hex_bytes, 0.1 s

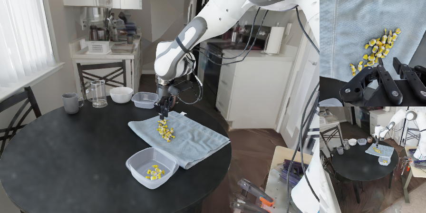R 29 446 885, 0 100 0, -57 0 -82, 29. Camera 550, 1 41 91, 100 -2 0

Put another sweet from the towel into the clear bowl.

75D71E83E7FF8067DAA77
